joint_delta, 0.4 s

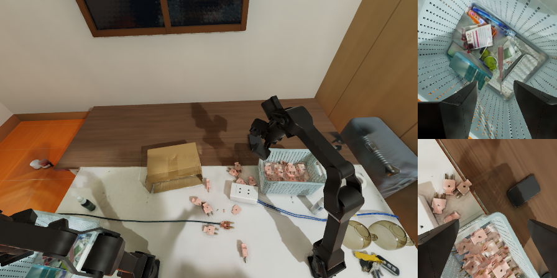R joints 21 111 119 -75 0 -35, 412 -149 226, 37 14 -92, 79 -57 23, 76. L joints 81 85 88 -82 -1 54, 43 592 211, 2 20 -98, 45 -88 -17, 40. Camera -74 67 817, 66 1 -75, -2 -100 -3

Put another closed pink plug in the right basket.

R530633549493494313499 L500500500500500500499
